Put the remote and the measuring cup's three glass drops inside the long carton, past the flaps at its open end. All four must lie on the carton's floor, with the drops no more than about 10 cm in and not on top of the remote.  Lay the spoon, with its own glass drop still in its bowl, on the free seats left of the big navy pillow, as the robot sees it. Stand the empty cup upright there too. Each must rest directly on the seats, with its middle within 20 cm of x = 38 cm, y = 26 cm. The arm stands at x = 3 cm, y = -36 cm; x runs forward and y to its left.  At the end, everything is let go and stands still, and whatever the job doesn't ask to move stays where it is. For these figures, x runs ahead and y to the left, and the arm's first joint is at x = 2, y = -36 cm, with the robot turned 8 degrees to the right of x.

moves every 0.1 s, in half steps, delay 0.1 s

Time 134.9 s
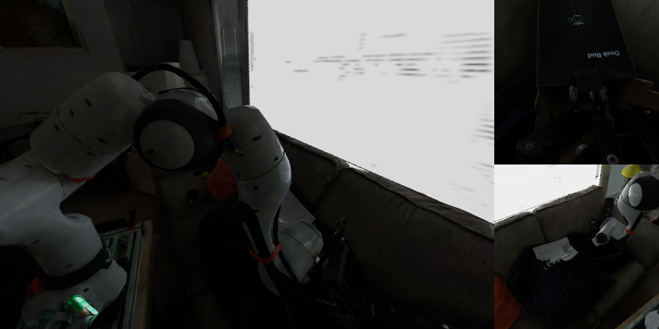C527 R574660323570558457448499414009e472525336

R508498494
R503500496
hold
hold
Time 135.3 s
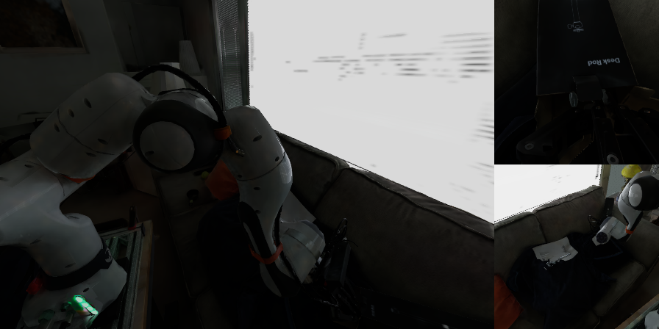C527 R575660322570557457448499415009e472525335

hold
hold
hold
hold
hold
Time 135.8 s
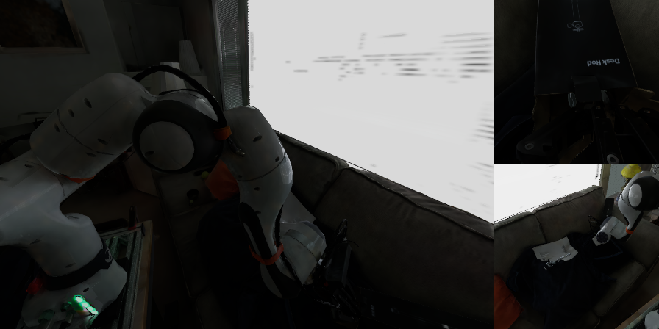C527 R575660321570558457449498414009e472525335

hold
hold
hold
hold
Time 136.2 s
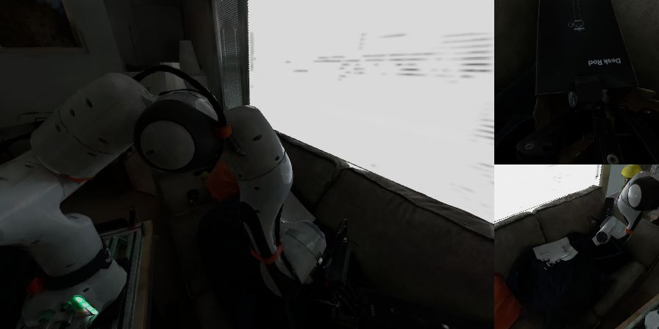C527 R575660322569558457449497414009e472525336

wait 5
R493490504
R486480507
R478468514
R467454519
R455452527503496505500
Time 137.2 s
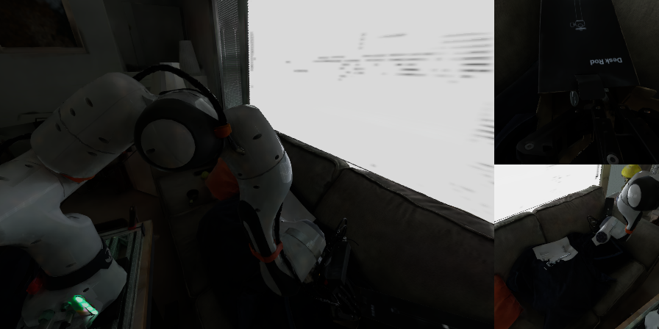C527 R575659323569558457449497414009e471524336

R447452536506494512500
R442462541511490521516
R442472541513488525516
R447478536510488524513
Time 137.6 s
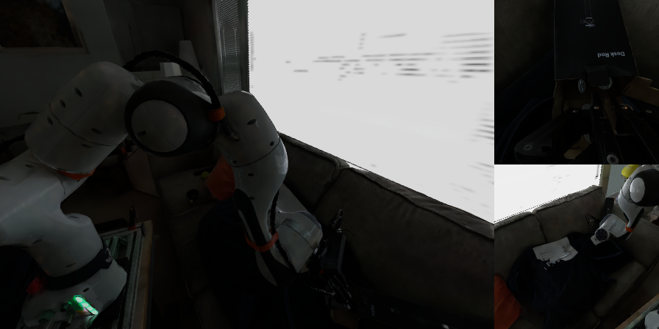C527 R570656330566565463453498412020e469518337

R458484519507492519500
R463488515506494517500
R465490511505494515500
R466490513505494513500
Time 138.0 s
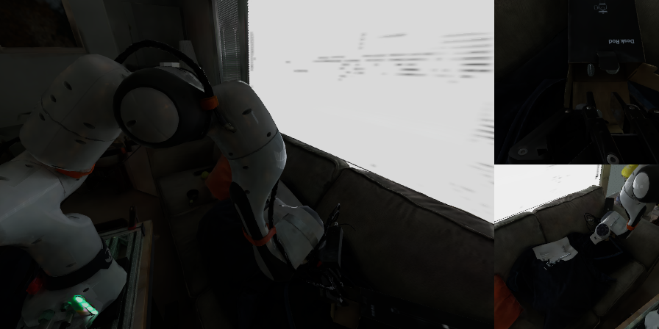C527 R567655334562571468457497410025e468515336

R467490510506494512500
R467488510506494512500
R469488509506496512500
R469488509505496513500
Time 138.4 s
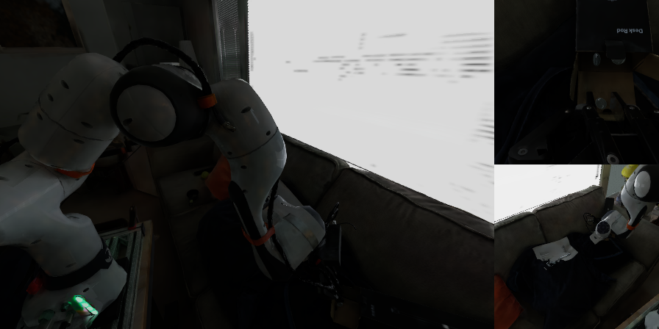C527 R564656336559576472460498408025e467515336

R473488505503496510500
R475488499501498506500
R478488496
R478488493
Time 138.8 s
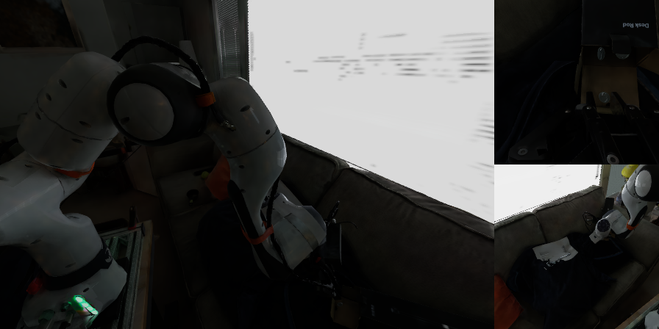C527 R563656338557578474461498408025e467514335

R480488492
R481486494
R484488495
R487490497
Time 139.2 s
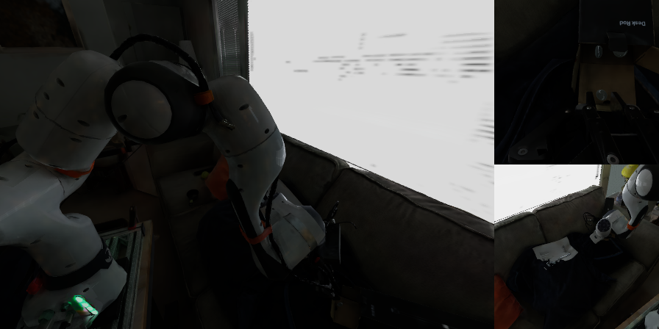C527 R562655337556579474461497408025e467513335

R493494499
R496498502
hold
R504504503
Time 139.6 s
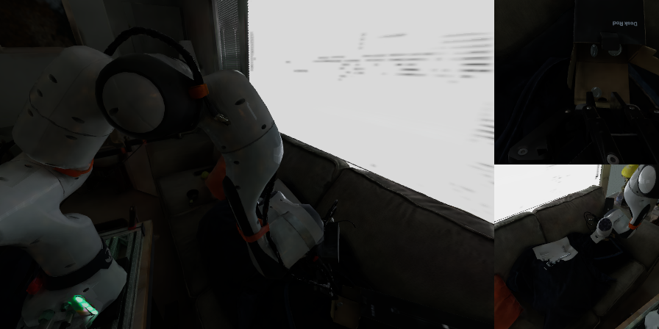C527 R560653337556579474461497408025e466511334

R503504501
R504504500
R504504498
R504504498
R504504498
R504504500
R504504500
R504504500
R504504500
R504504500
R504502500
R504502500
hold
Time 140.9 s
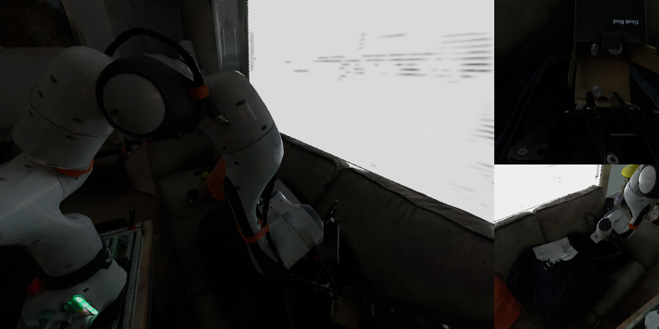C527 R560654337556579474461497408025e466512334

hold
hold
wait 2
R508504494500508500500
R515508490501518502500
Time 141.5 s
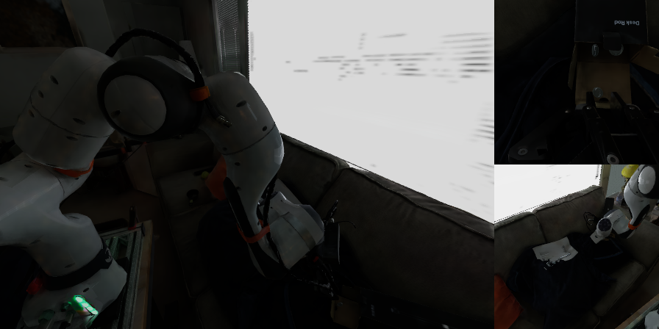C527 R561654337556579474461497408025e466512334

R523516484501526502500
R528522484499530503500
R521518489499522503500
R517524494499514503500
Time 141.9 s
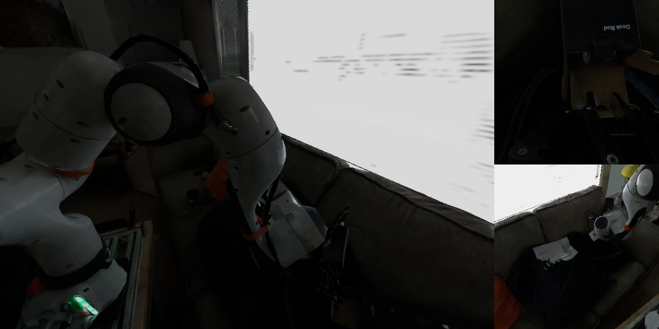C527 R564656334551580467449497414025e467514334

R513524498500508500500
R512524496
R508518498
R506516499
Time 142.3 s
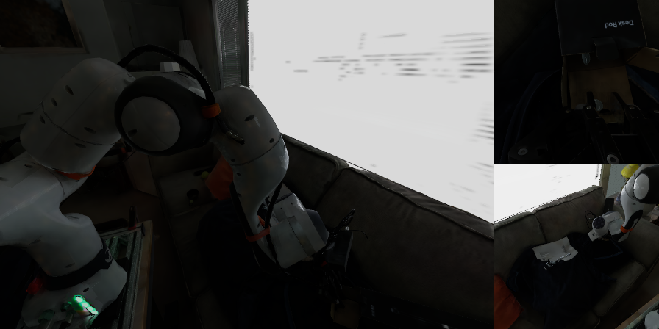C527 R565659333549580465446496416025e469518335

R506514499
R506516499
R508518498
R505514497
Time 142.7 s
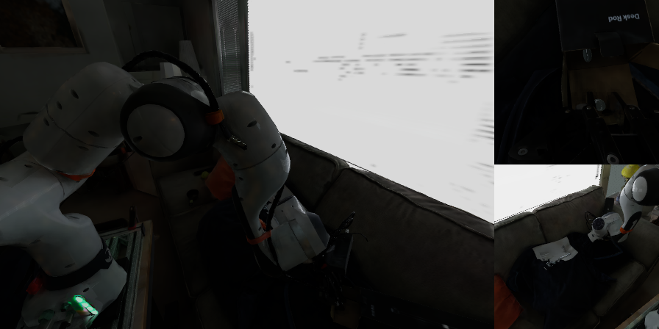C527 R565661333549580465446496416025e470520335

R505510497
R505504497
R505500497
R504500498
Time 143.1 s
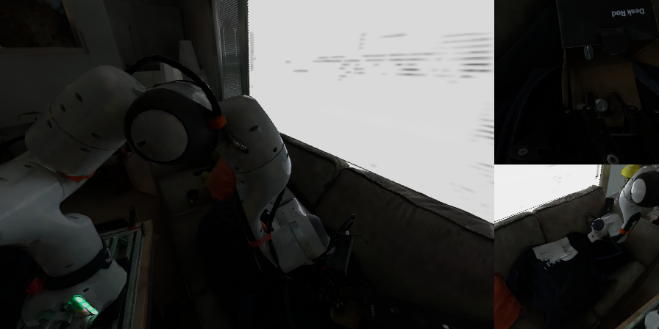C527 R566663333548580465446496416025e470521335

hold
hold
hold
hold
hold
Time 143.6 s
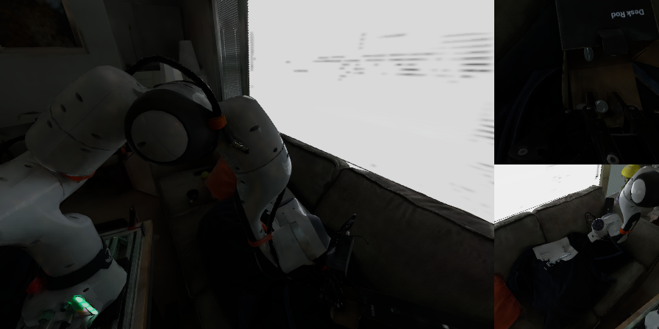C527 R566663333549580465445497417025e470521335

hold
hold
hold
R501500502498500501475
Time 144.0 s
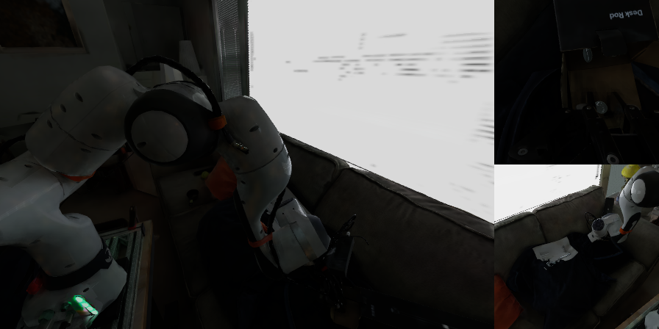C527 R566663333549580465445497417025e470521335

R501500502498500501475
R499500503500500500478
R499500503501500502486
R499500503501500502486
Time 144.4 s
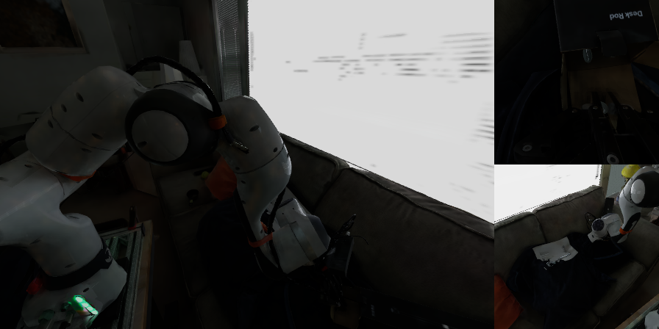C527 R566663333549579464445497417014e470521335

R499500503501500502486
hold
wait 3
R498490501
R500480500
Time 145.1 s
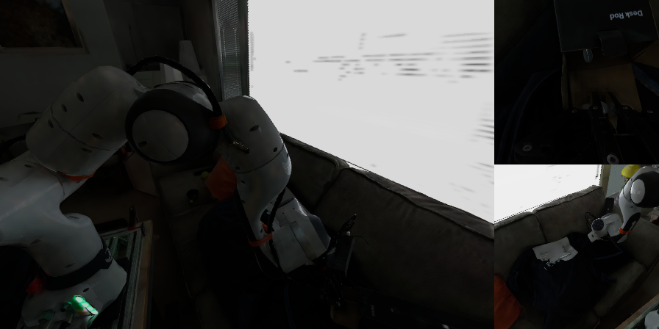C527 R566663333549580464444497417014e470521335

R508478494496492493490
R516474487493486486490
R524474481488480477490
R527476477488478472490
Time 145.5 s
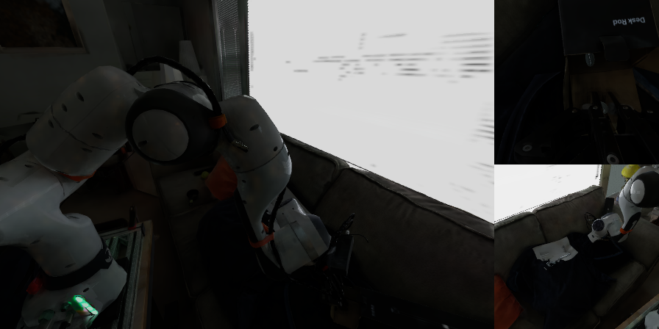C527 R568662332552577464448496415014e470521335

R520480483492484475490
R521484485493486477490
R520488487494488479490
R520490487494488479490
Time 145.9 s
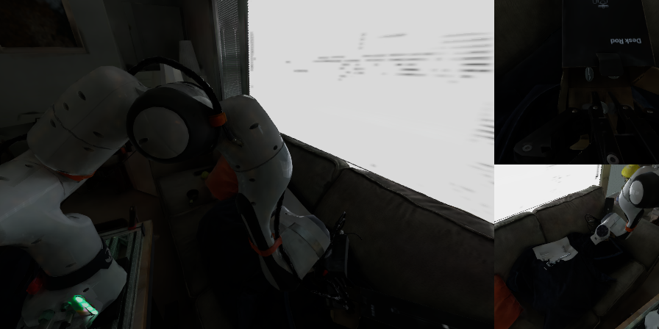C527 R571660329564569466457496410014e471522336

R517492489495490482490
R514498493497492486490
R512504496499494489490
R510506497500496491490
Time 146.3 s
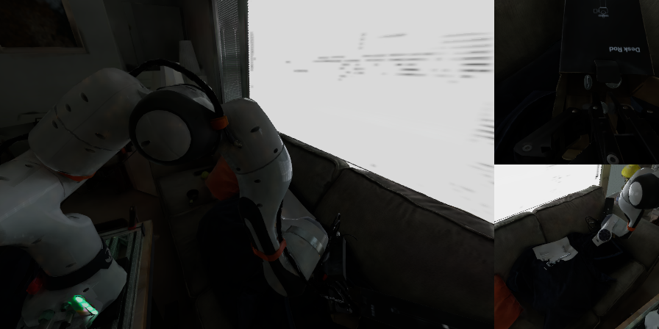C527 R573660328570564467461496408014e471523336

R511504499501498493490
R509500500503498492490
R510496502503498492490
R507496501504498494490
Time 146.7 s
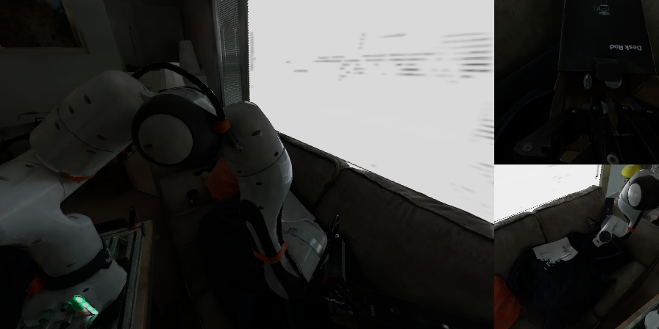C527 R573661327570563467461495408014e471524336

R505496502502500495490
R505496502
R505496502
R504498503
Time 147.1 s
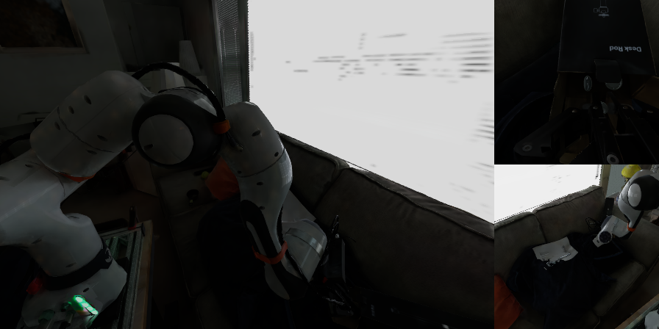C527 R574661327571562467461496408014e471524336

hold
hold
hold
hold
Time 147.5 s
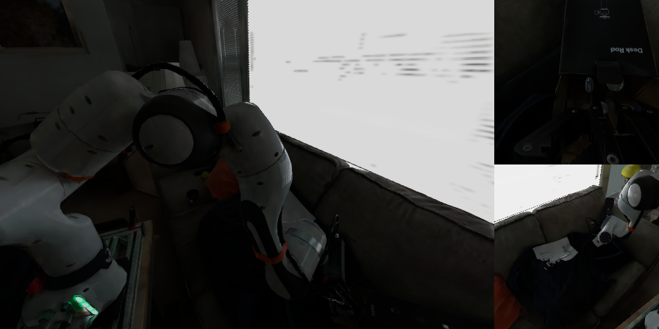C527 R574661328572561468461497408014e471524336

R500500500500500500514
R500500500500500500506
R500500500500500500506
hold
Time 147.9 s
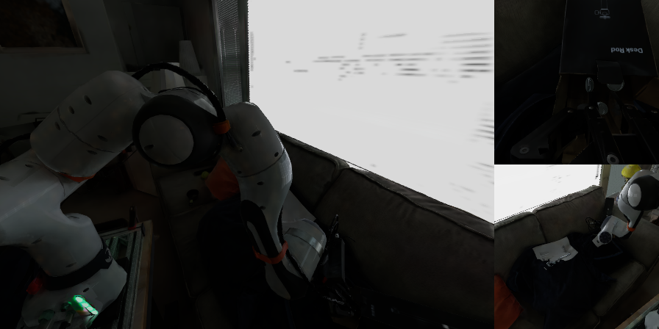C527 R574661328572561468461497408020e471524336

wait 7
R494496501
R487492505
R479488506
R472484507498500501500
R470482506
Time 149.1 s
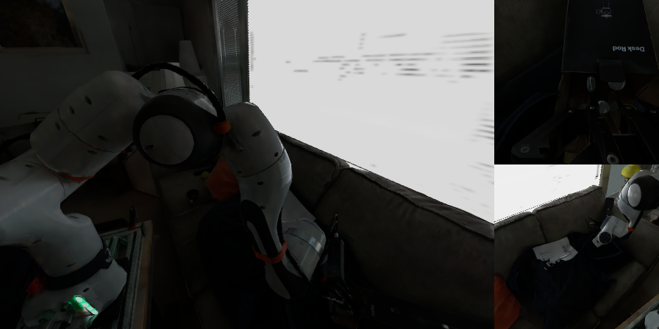C527 R574661328572561468462497408019e471524337

R471484504
R472486503
R478494500498500501490
R479498499498500501490
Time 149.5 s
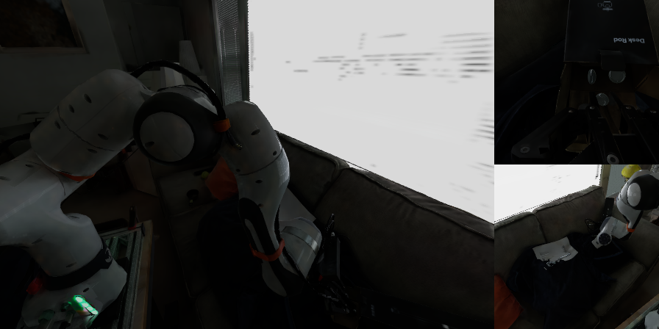C527 R572661330572561468462497408018e471523337

R483500497498500501492
R484500499
R484500499
R484500499
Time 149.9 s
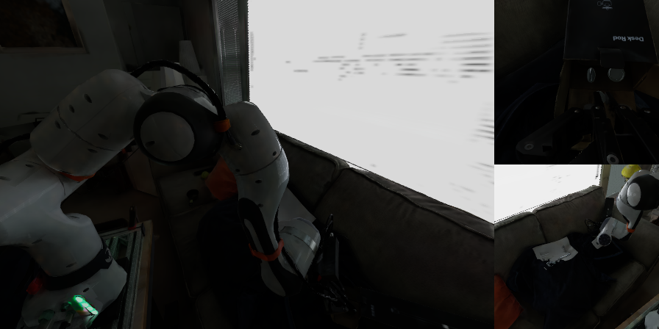C527 R571662329572561468462496408009e471523338

R484500499
R484500499
R486500498
R488500499
R492500497
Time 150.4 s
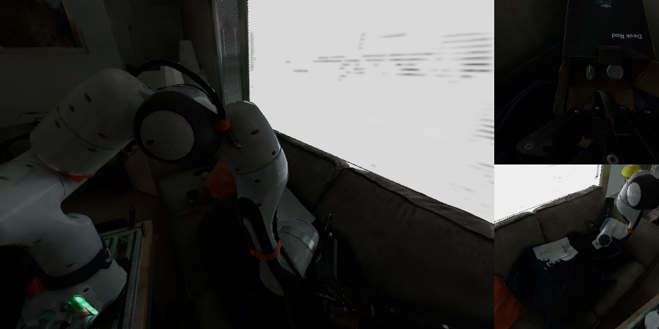C527 R570662330572561467462496408009e471523338

R495498498
hold
hold
hold
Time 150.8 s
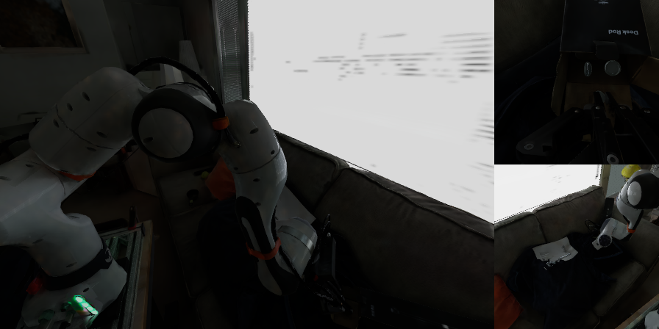C527 R569662329572561467462496408009e470522338

R504498500
R504498500
R504498500
R504498500
R504498500
R504498500
R504498500
R504498500
R504500500
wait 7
R500504496
R501504493501500497500
R507504492501498497500
R512502492500496496500
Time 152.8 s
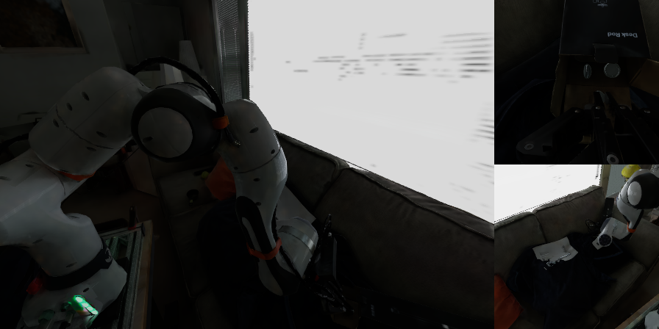C527 R569661329572561467462496408009e470522338

R512504492
R514504493500496496500
R519504493499496494500
R517506494499496494500
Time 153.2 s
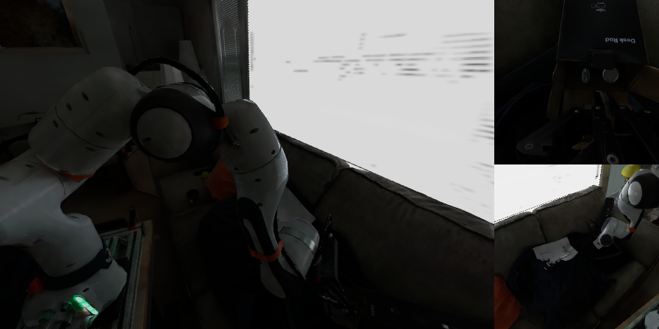C527 R571661328573560468463496407009e471522337

R519506493499496494500
R521506492499496494500
R519504493499498494500
R521504492
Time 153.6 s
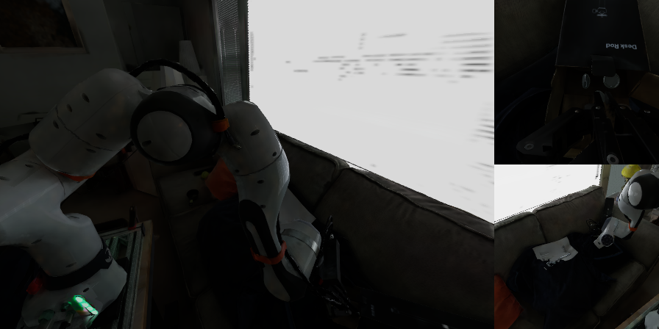C527 R572660327575559470465496407009e471523337

R521504492
R518504495
R518502495
R518502495
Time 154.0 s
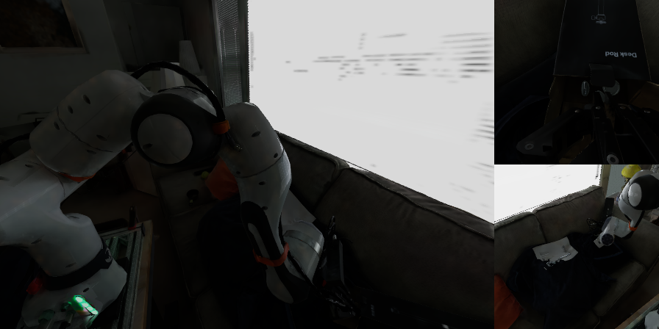C527 R574660326575558469464497407009e471524336

R521500496
R518502495
R514504497
R508508498
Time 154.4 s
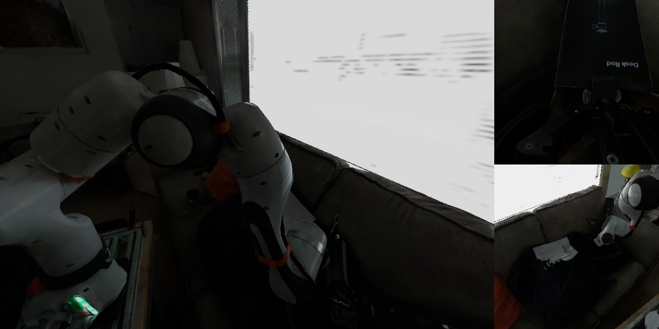C527 R577659326576557469464498407009e471524336

R505508497
R504510498
R504508498
R504508498
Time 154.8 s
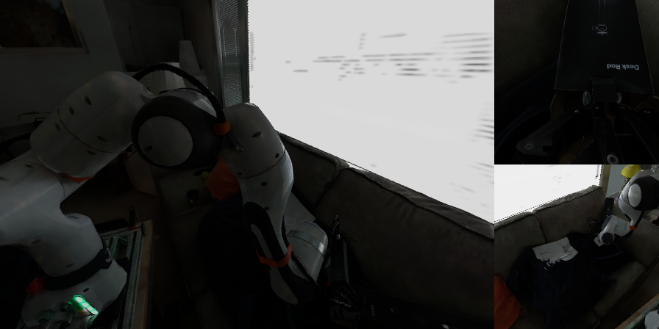C527 R577659325576557469464498407009e472524336

R503506501
hold
hold
hold
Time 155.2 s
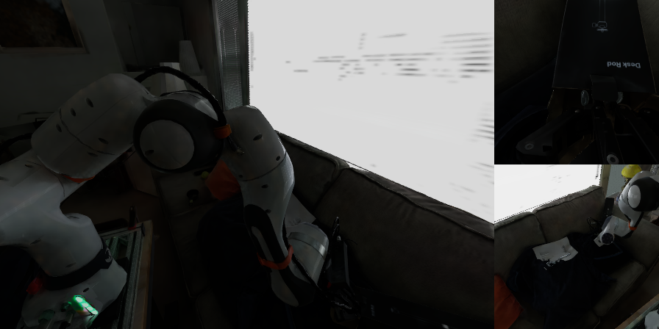C527 R577660325576557469464497407009e472525336

hold
hold
hold
hold
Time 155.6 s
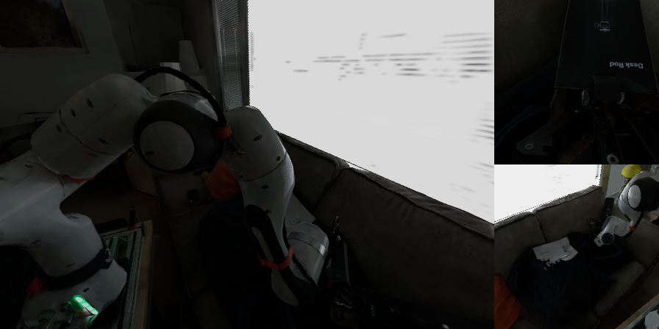C527 R578660325576558470465497406009e472525335

hold
R499498498500500500506
R499498498500500500506
hold
hold
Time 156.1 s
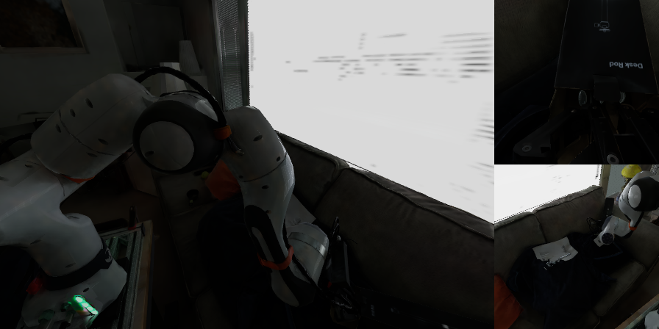C527 R578660325576558470465497406015e472525335

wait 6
R491486505
R481476507
R469462514
R456450516
R436448528501502502500
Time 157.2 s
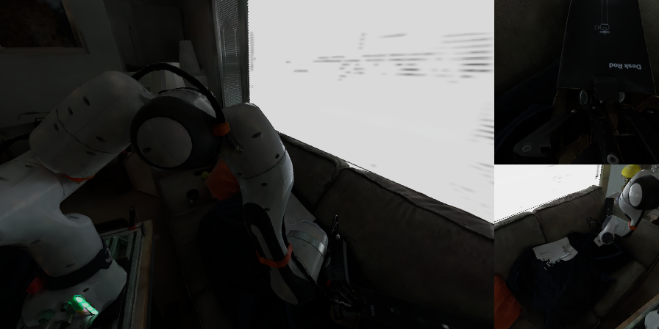C527 R576658326576558470465497406015e471523335

R420452536502504504500
R429462532501506502500
R422468533504508503500
R422472528503510501500
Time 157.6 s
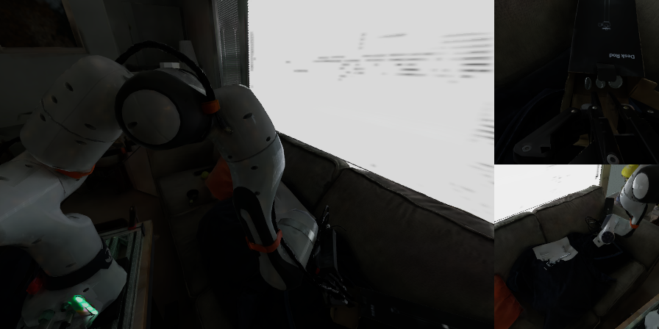C527 R569653332574561472467498406015e468515337

R423476526503512501500
R440478515502512499500
R447478511502512499500
R454478508501512497500
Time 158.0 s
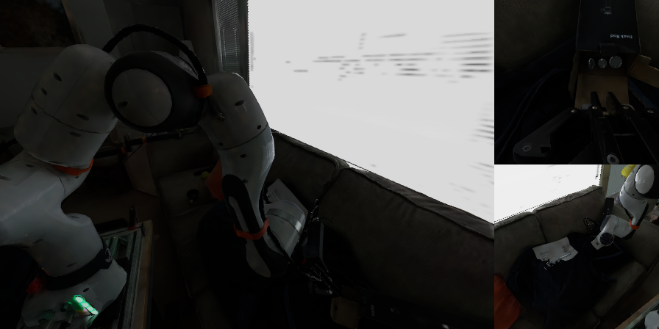C527 R560652337572564473466498406015e464510339

R458480506501512497500
R462482506501512497500
R467484506500510496500
R471484504500510496500
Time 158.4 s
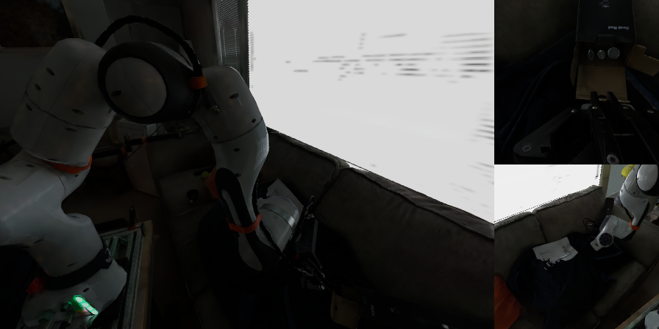C527 R555651339571565472464499407015e463507340

R471484501500510496500
R471484501500510496500
R473484500500510496500
R477486498500510496500
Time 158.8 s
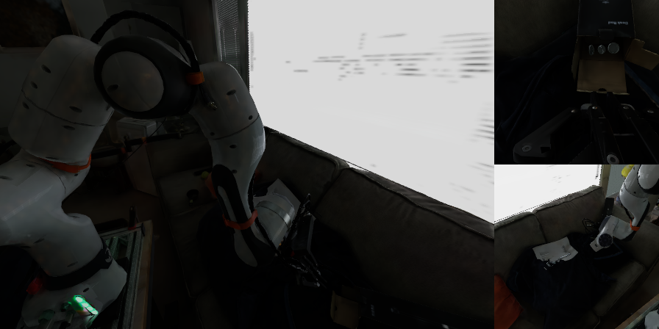C527 R553650341570566472464499407015e461506340

R482488496500510496500
R487488493500510496500
R490490494499510494500
R492490493499510494500
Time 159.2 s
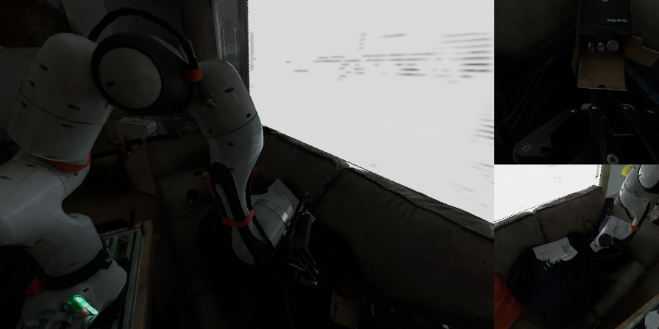C527 R551650341570566472464499407015e461505340

R492490493499510494500
R491492496500508496500
R494494496
R497494495
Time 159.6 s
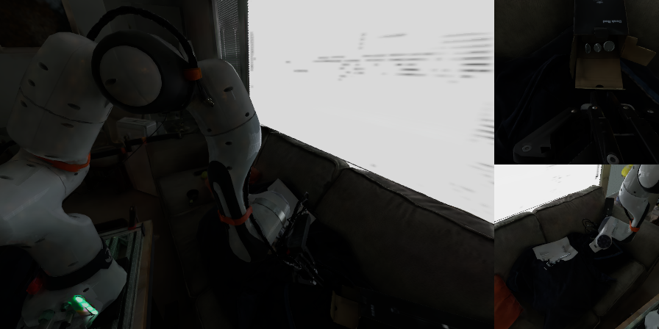C527 R550649341570565470461500408015e460504341

R499496494
R502500495
hold
hold
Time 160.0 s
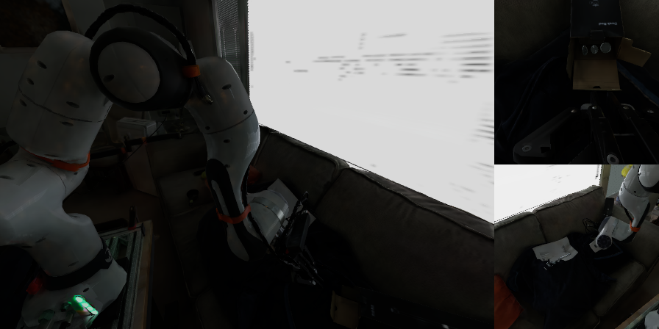C527 R550648340570564469459500409015e460503342

R501504502
R501504502
R501504502
R501504502
R501504502
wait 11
R500490518506502508500
R495480534514508515500
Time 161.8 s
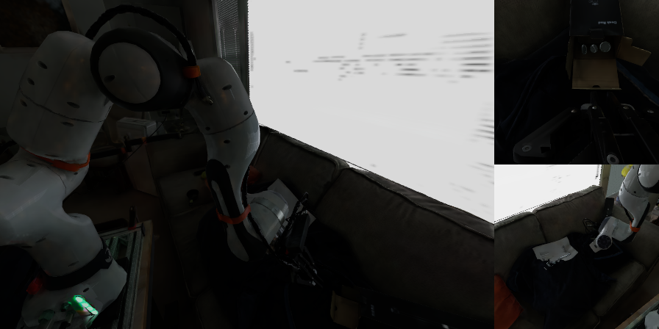C527 R550648341570564469459500409015e460503342

R488464551520512526500
R485448564523514531500
R484434569525514532500
R482430570526514534500
